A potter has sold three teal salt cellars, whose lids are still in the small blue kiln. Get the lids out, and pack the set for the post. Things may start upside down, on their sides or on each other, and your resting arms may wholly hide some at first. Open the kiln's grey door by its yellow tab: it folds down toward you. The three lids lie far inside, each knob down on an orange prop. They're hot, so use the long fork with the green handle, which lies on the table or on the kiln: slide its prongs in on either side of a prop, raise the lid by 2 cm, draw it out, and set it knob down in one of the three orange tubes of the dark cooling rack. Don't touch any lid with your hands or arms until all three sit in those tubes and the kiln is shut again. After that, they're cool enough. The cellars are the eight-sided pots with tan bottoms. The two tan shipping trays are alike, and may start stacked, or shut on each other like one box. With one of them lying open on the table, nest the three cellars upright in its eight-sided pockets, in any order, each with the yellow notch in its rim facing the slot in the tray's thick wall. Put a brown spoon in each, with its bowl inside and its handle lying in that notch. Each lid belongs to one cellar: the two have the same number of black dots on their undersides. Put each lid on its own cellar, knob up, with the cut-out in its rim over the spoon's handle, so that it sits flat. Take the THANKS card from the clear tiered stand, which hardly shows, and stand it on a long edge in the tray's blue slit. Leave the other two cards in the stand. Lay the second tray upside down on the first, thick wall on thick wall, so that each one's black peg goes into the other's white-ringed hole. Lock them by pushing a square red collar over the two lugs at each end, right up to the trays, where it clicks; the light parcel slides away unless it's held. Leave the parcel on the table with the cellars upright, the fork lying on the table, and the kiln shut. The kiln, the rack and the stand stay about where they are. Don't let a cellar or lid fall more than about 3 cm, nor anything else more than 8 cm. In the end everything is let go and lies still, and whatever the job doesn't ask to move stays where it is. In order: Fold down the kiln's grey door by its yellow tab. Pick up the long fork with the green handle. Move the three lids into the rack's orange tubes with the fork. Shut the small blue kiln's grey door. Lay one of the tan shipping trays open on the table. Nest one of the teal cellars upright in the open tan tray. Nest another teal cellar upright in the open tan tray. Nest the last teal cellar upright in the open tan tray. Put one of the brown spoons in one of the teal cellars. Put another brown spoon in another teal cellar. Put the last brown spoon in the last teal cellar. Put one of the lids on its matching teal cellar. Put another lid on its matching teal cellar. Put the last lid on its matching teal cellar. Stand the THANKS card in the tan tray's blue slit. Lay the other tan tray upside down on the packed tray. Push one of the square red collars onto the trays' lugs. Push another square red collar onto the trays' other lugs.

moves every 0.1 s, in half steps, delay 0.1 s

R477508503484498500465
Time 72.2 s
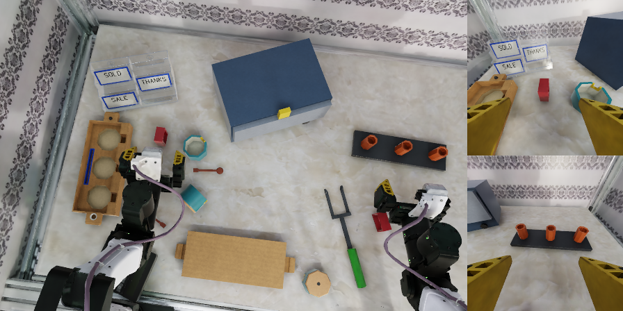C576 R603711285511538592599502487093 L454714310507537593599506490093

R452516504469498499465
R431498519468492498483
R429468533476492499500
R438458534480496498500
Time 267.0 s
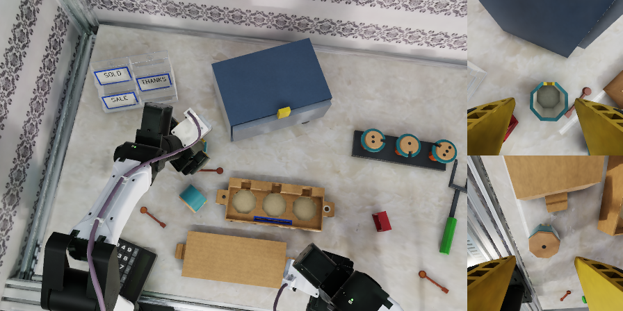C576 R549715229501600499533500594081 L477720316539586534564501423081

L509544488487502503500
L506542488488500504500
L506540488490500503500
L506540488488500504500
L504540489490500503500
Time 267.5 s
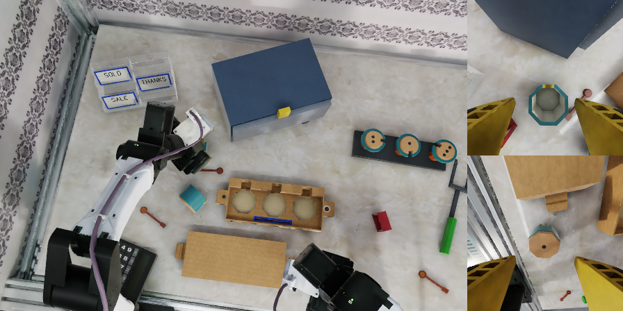C576 R549715229501600499533500594081 L477721316539586533563501422081

L503536490490500503500
L501522494494500502500
L499510498
hold
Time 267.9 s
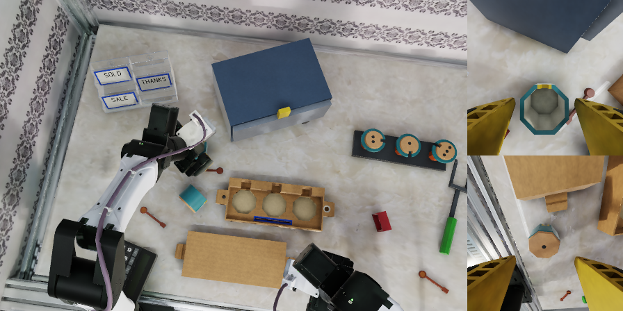C576 R549715229501600499533500594081 L478725315539588529563499422081

hold
hold
L499502498498498501460
L499502498498498501460
L499502498498498501460
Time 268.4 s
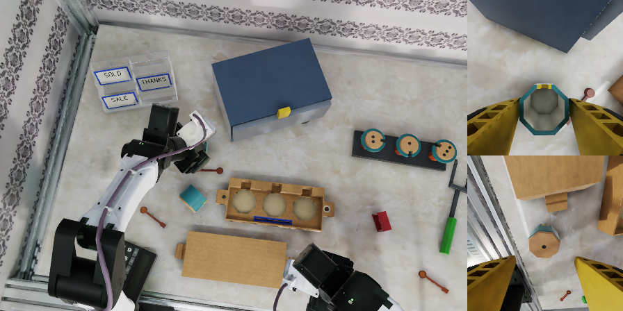C576 R549715229501600499533500594081 L478725315538588529563499422058

L499502498500498500460
L499500498500500500460
L499502498500500500460
R519488479498500497500 L499490498502500499490
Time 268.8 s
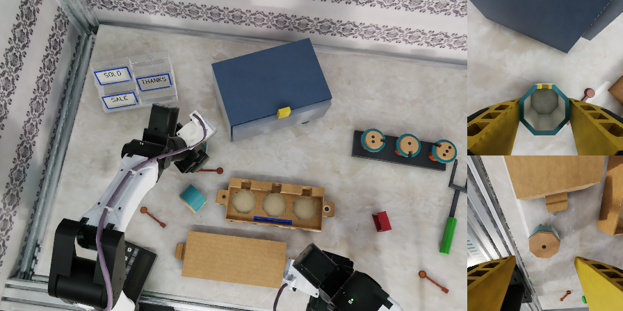C576 R549715229501600499533500594081 L478725315538588529563498422058

R537476460493500495500 L499480498504498499490
R541476458493500495500 L499478498
R548468452496500495500 L496460498509494498490
R552470446496500495500 L495440497512488496490
R550476450496500495500 L512424480512476496490
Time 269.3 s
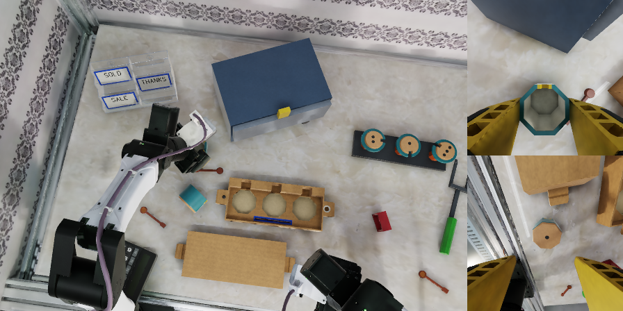C576 R552710226499600501533499594081 L478725315537588530565499424058

R544484455495500497500 L533414464509466493490
R534496463493500495500 L540424461507466492490
R529504469492500493500 L542434457504462492490
R526508475494500492500 L532444454501458494490
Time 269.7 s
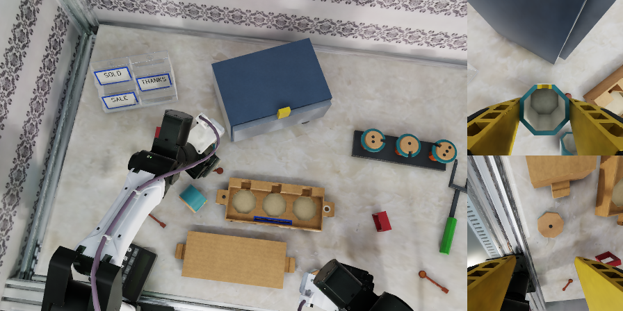C576 R555706223498600502533499594081 L486715309535586537573499432058

R523508477495500494500 L532446450499458496490
R521508478495500494500 L538440452502458493490
R521508478495500494500 L540438453505456491490
R516504482496500495500 L541436458508454491490
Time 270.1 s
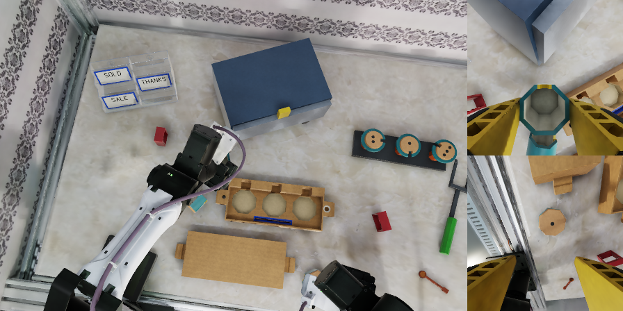C576 R556707222499600501533500594081 L495710300529587540583497445058

R510502490 L545444460509454488490
R505500493 L547450463510452487490
L551452467513452484490
L553458471513454484490
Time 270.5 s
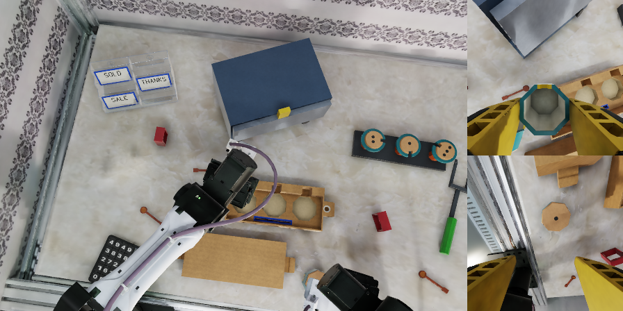C576 R557707220501600499533500595081 L505709290523587544591496459058

L555468472513454484490
L553482473510454487490
L531490488508464491490
L530500486505468493490
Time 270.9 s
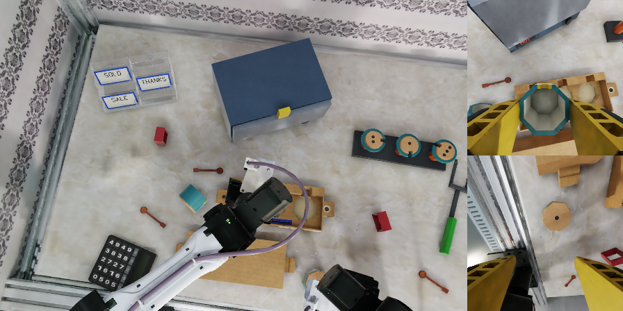C576 R558707220501600499533501595081 L516708281520585549596492473058

L530498486506470495490
L542498482506474495490
L534496486506480495490
L519502498506484498490
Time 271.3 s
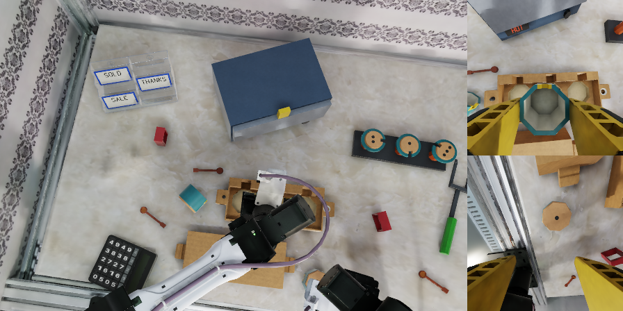C576 R558707220501600499533500595081 L523710276517585550598491482058

L508504507507488502490
L509508508505492503490
L511506507505496503490
L509498508505498503490
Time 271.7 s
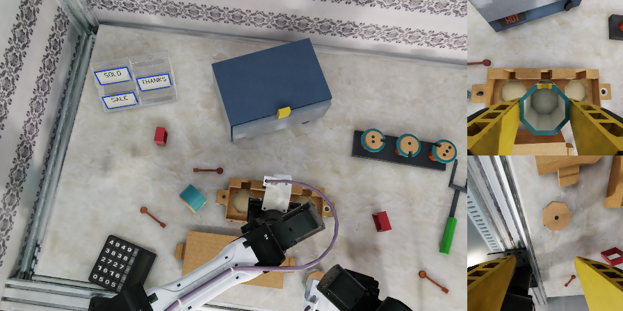C576 R558707220501600499533500594081 L524714275514586549599493485058

L506496511507498502490
L503496513505498503490
L501500512507498505490
L503504513507498505490
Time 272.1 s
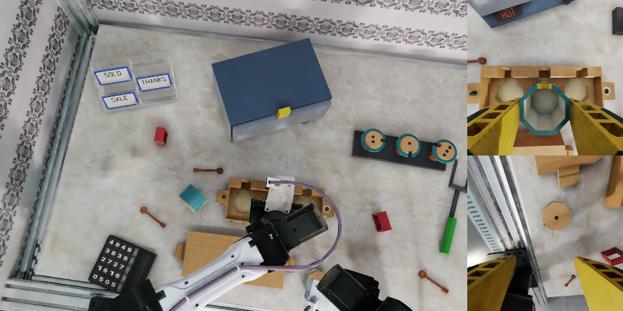C576 R558707220501600499533500594081 L525716275513587548599494485058

L500500513507498505490
L500494513507498502490
L500486513508498501490
L500484513508498501490
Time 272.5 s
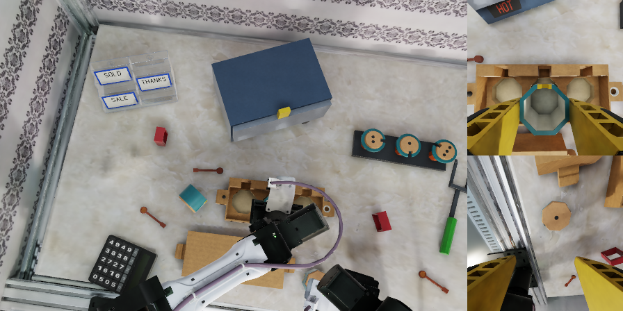C576 R558707220501600499533500594081 L525718275511587548599496485058

L500484513507498499490
L500484513507498499490
L500486513507498499490
L500490510
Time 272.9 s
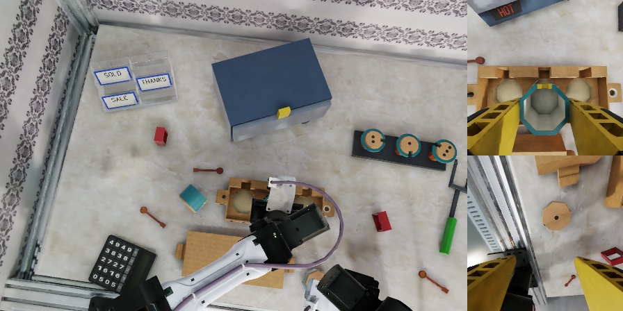C576 R558707220501600499533500594081 L525717275511586549599496485058

L501492507
L501494504
L500496503
hold
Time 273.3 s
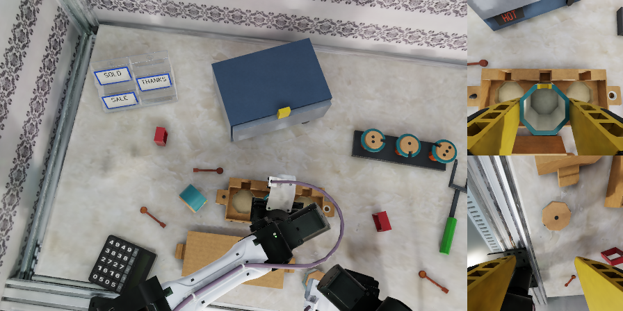C576 R558707220501600499533500594081 L525716276510586551599497486058

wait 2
L502504503498500501490
L504510505
L504516505498500504490
L501528504497500505490
L501534504496500508490
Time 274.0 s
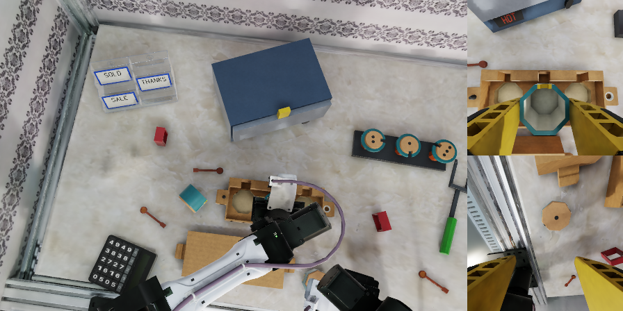C576 R558707220501600499533500594081 L526716277510586551599496486058

L500536503496500508490
L501532504495500507490
L501526504497500505490
L501526504497500505490
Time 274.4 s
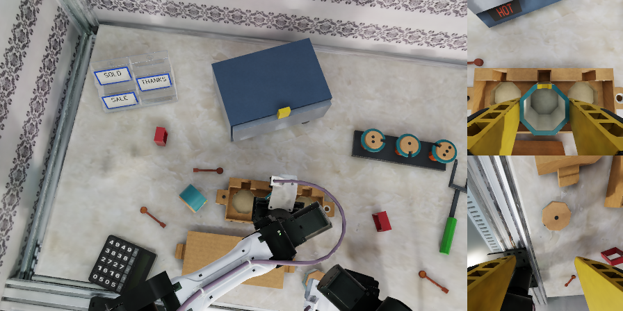C576 R558707220501600499533500594081 L526720277508587550599499486058

L500526503497500505490
L500530503495500507490
L500532503496500508490
L500528503497500505490
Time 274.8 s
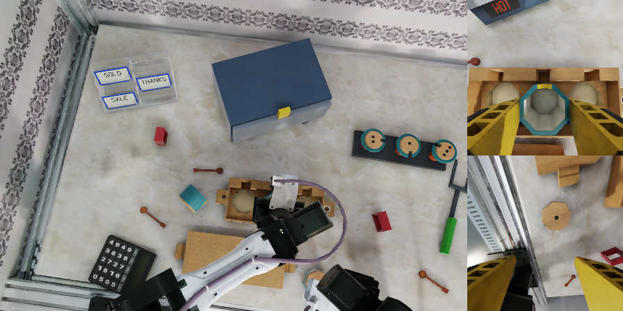C576 R558707220501600499533500594081 L527722277506587549599500486058

L496522501497500505490
L496518501
L496516501
L496516501
L496516501
L497514500
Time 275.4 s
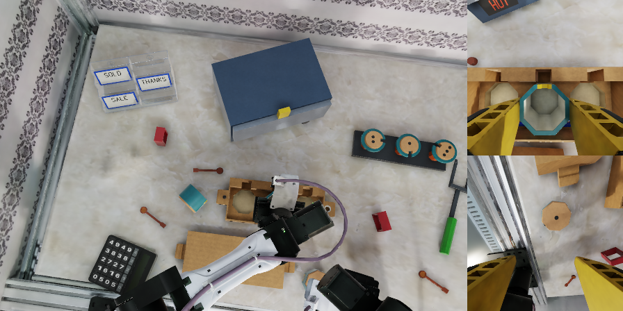C576 R558707220501600499533500594081 L527724277505587548599502486058

L499510498
hold
hold
hold
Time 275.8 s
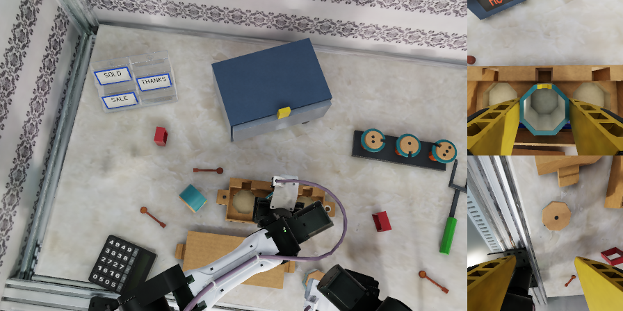C576 R558707220501600499533500594081 L526725277505588548599503486058

L500502500500502500514
L500502500500502500508
L500502500500502500507
hold
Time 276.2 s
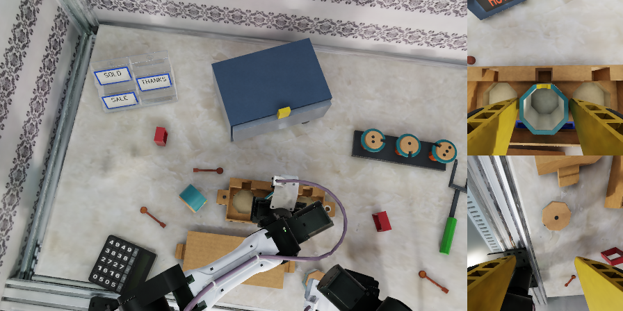C576 R558707220501600499533500594081 L526725277505588548599503486066

hold
hold
hold
L499490498500500497500
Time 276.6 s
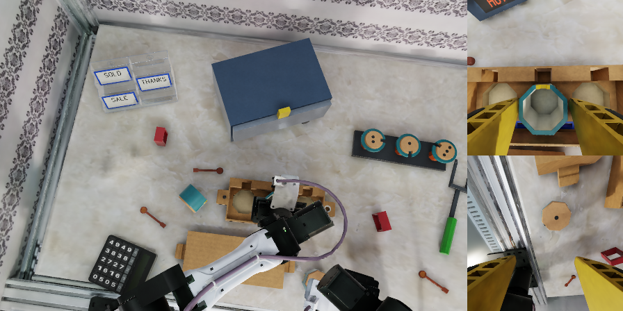C576 R558707220501600499533500594081 L527724277505587548599503485066

L499480498501500494500
L503456498503500488500
L510432497504502479500
L509410488500506462500
L505398481496512450500
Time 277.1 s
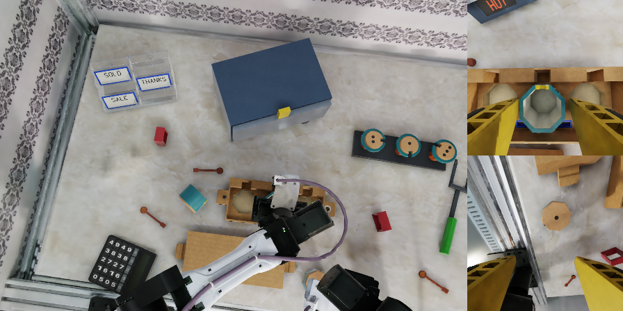C576 R558707220501600499533500594081 L528720277510587549599497485066

R478506520501506502500 L496408475491514446500
R457512542504512505500 L497422474488516446500
R449512548505512506500 L503444472488516456500
R441520554505512506500 L500448467486520453500
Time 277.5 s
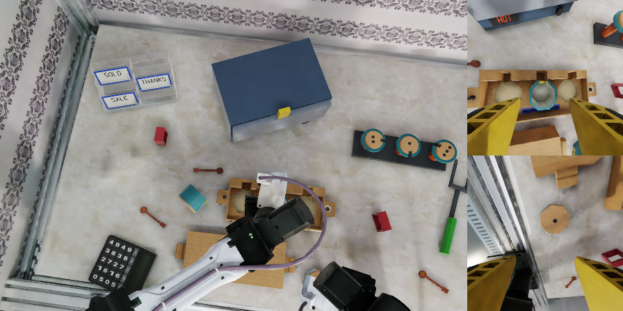C576 R555710223502600498536501593081 L524710275530584545595475482066

R438526557506512508500 L498440466485522448500
R455534540502508503500 L490430462485522443500
R475536523500504500500 L495418461484522438500
R484520512 L499416460486524437500
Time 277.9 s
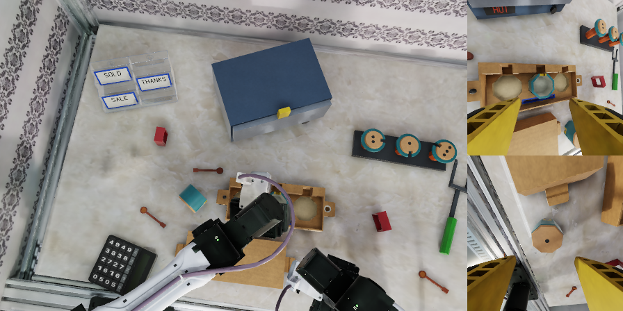C576 R549715228501600499539500592081 L519704272549579537587454481066

R492514506 L501416459485526436500
R497512502 L498420458486526434500
R500512500 L498418456488528433500
R500512500 L497422454488528433500
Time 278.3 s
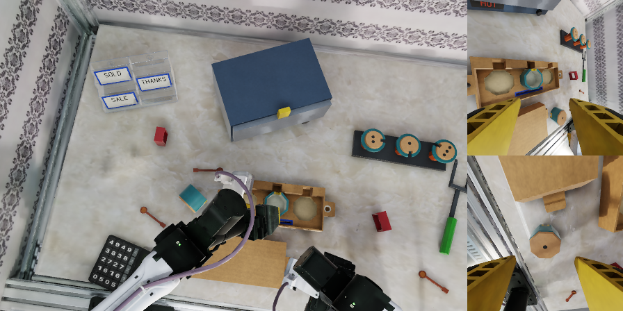C576 R548715229500600501539499592081 L515697269570566528571432480066

R500512497 L497422454488528433500
R500508500 L494424454488526430500
R500504500 L493424452488528430500
L490420452491528431500
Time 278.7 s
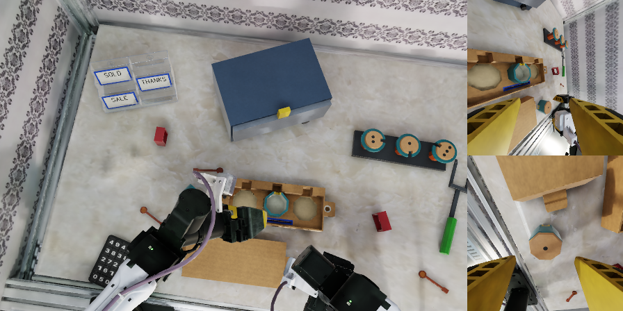C576 R549717229501600499540500592081 L511693266586546519549415483066

L487414452494530431500
L483410450498530430500
L479410448501530433500
L487420454505526448500
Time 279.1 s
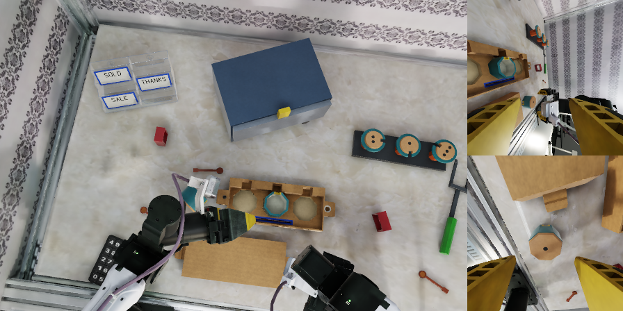C576 R549717229501600499540500592081 L508688264597521513523403489066

L486426453507526454500
L484440454505526458500
L481462456500522467500
L486474463499518476500
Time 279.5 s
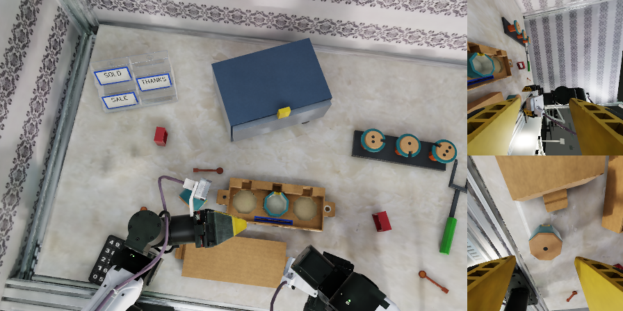C576 R549717229501600499540500592081 L505683262600503507504401490066

L491474466502516483500
L493486472501512489500
L491498476497510492500
L491506479493508495500
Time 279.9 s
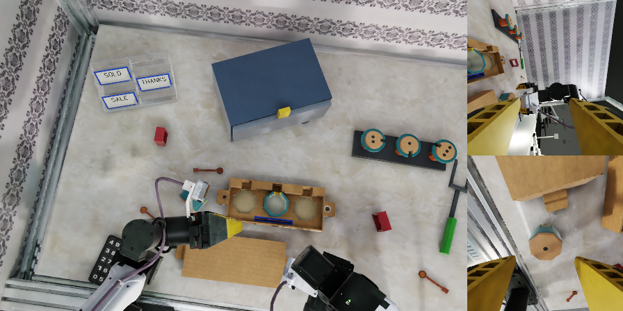C576 R549717229501600499540500592081 L505682260600497505497401490066

L491506479495508497500
L493500478498508497500
L495496478500508497500
L495498478500508497500
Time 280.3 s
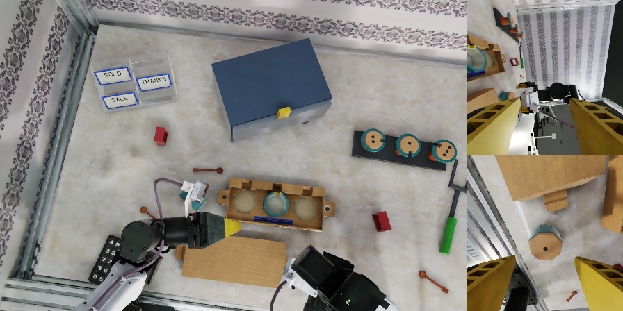C576 R549717229501600499540500592081 L504682260600496505496400493066

L497500480499508498500
L497500480499508498500
L498498484499506498500
L499498488
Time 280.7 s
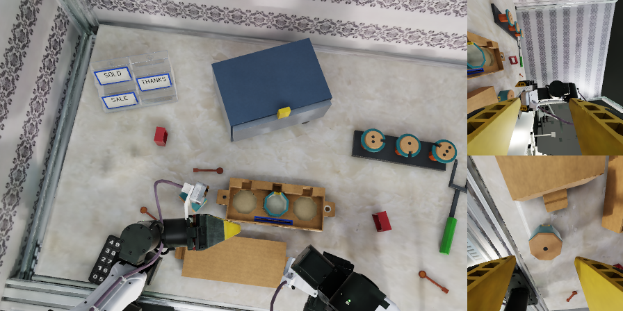C576 R549717229501600499540500592081 L504683259600495503495400493066

L499498493
L500498497
hold
hold
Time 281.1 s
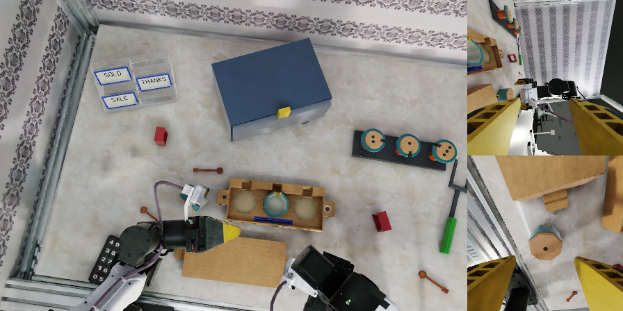C576 R548717229501600499540500592081 L504683258600495502495400494066

R497512505502502503500
R493524511505502506500
R493524511504502505500
R501534504
R504536499
R508538497
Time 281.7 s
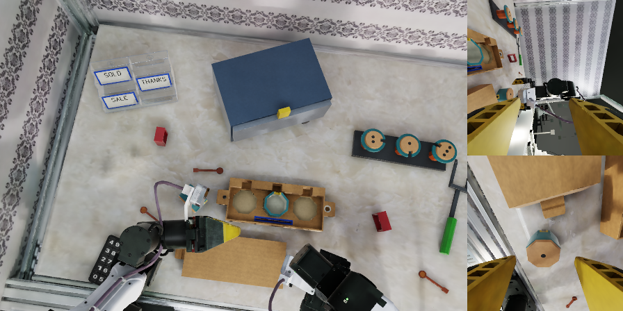C576 R547720230499600501540499592081 L504683258600495502495400494066

R506534495497502500500
R505530496
R506526495
R509526493499502498500
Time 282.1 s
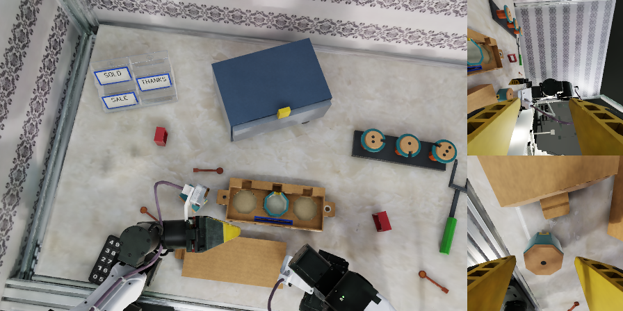C576 R547723230500600501540499592081 L504683258600495502495400494066

R511526491498502497500
R511524491
R511520494
R509516495
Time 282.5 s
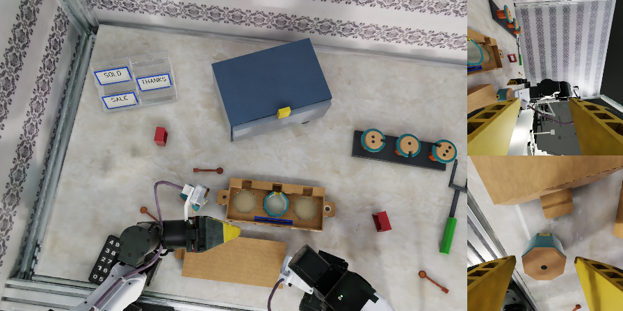C576 R548725230500600500540500592081 L504683258600495502495400494066

R508512494
R508512494
R509512493
R509512493
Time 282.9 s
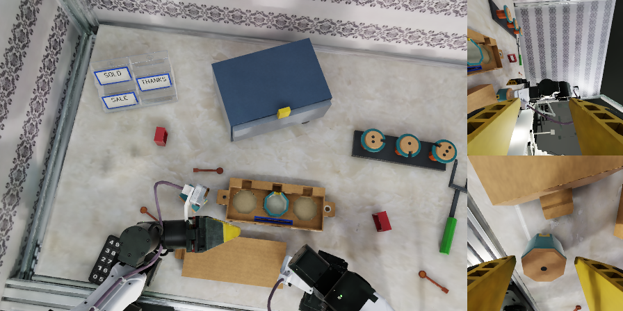C576 R548725230500600500540500592081 L504682258600495502495400493066

R508510494
R503506498
hold
hold
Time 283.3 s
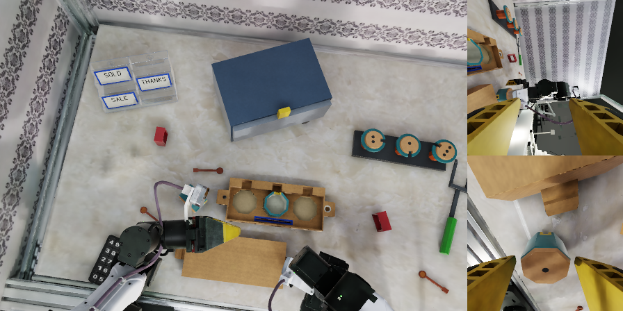C576 R549726229501600500540500592081 L504682258600495502495400493066

hold
hold
R503500500499500498460
R503500500499500498460
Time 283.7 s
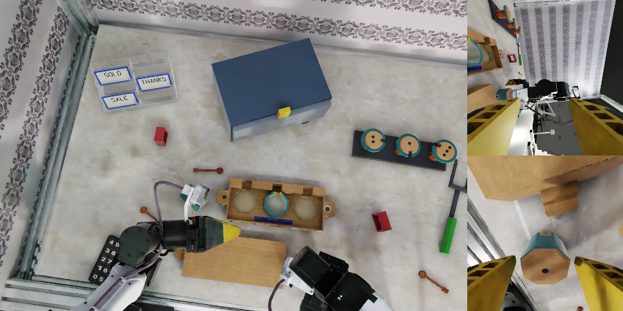C576 R549727229501600500540500591062 L504682258600495502495400493066

R503500500499500498460
R502498499500500500460
R500498500498500501460
R502500499500500500460
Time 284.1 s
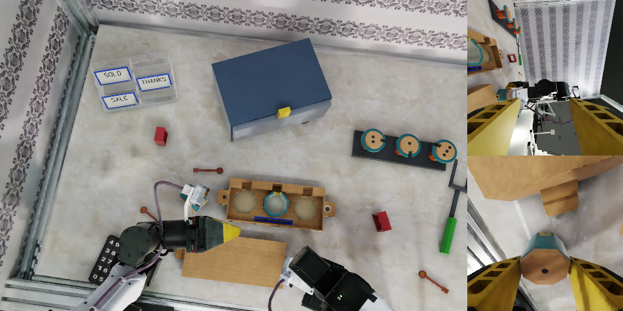C576 R549727229501600500540500591058 L504682258600495502495400494066

R503488498504500505490 L506500498500502500516
R503476495507500509490 L512498496500504500516
R504454489512500518490 L519498495500508500508
R503432485517498528490 L528498496500512500500
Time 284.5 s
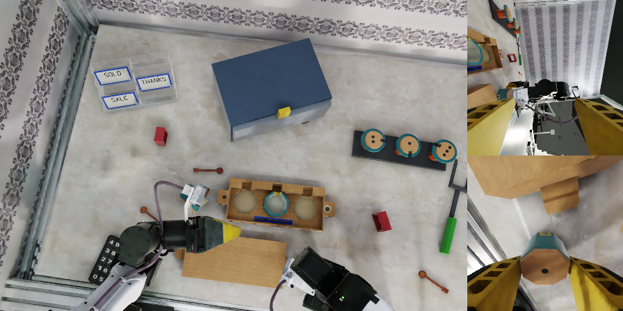C576 R549725228498600502541499591058 L504683257600495501495400494081

R489416493511500537490 L523496500500510500500
R478412497501500540490 L518496504500506500500
R474426500493498533490 L511494504
R457424513495496542490 L511496504
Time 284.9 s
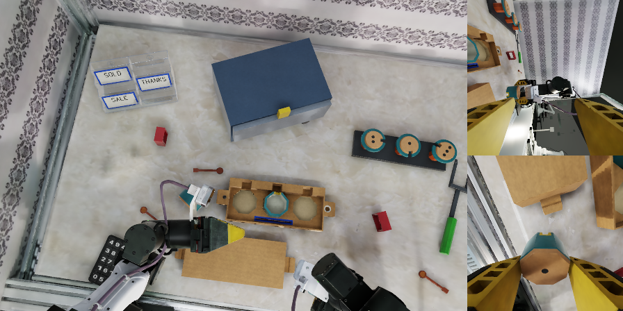C576 R549715229483598507546502589058 L506683257600495498495400495081

R445420523501496553490 L511496504
R442418530502498560490 L511496504
R439414533504498566490 L508498504
R434408539506500569490 L504502502
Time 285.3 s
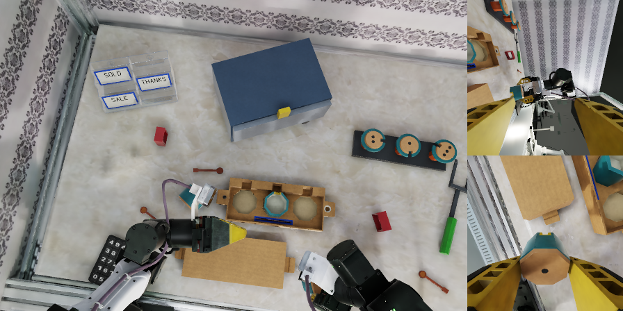C576 R546709232464593503550517585058 L507682257600495497495400494081

R431402545510500574490
R429396546513500574490
R430392547514500576490
R433390548514502576490
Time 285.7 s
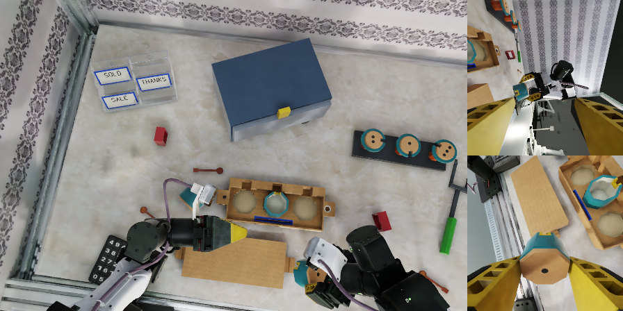C576 R540702237440580504549532581058 L507682257600495497495400495081

R436388545511504575490
R441390544510504574490
R443394540509504572490
R447396537510502571490
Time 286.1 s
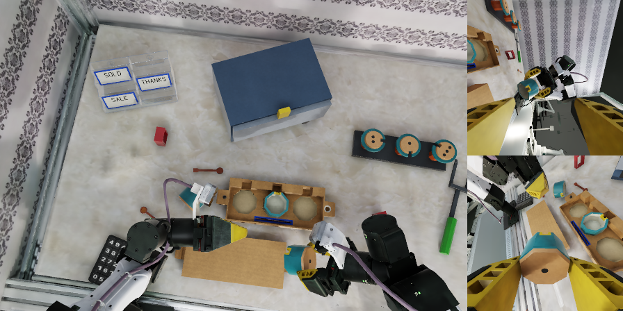C576 R534693245420560510544546577058 L507682257600495497495400495081

R450392537511502573490
R452384536514502573490
R452378533516500572490
R462390523519496556490
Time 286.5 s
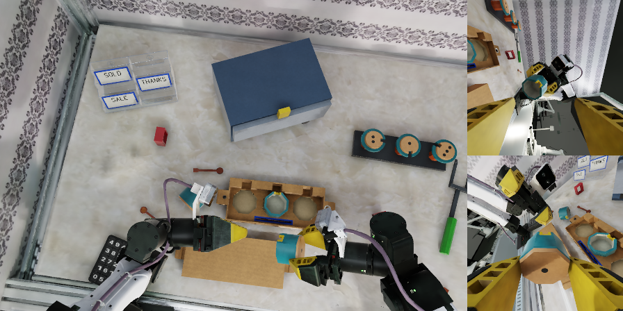C576 R528686250408535515535560572058 L507682257600495497495400495081

R467400516521496552490
R468416515521496552490
R475448507515496542490
R480462501514494530490
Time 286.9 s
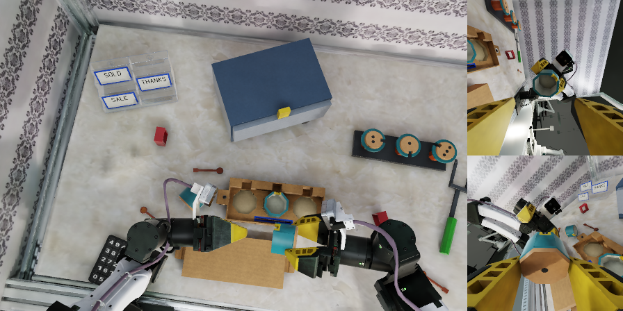C576 R525682255403517520526567570058 L507682257600495497495400495081

R482460494519492521490
R484464490520492515490
R484474487517492512490
R484482487515492509490
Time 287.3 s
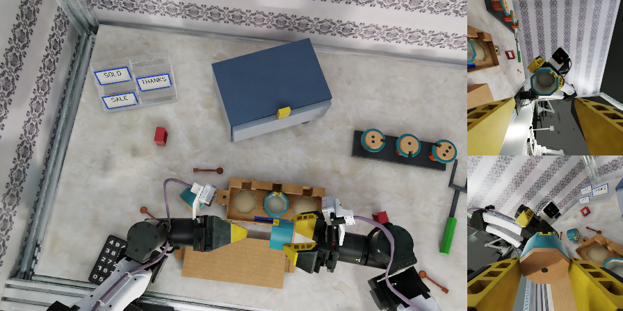C576 R525682255403511520522568570058 L507682257600495497495400495081

R486484488515492509490
R486484488513492507490
R486482488513492507490
R486476488516492508490
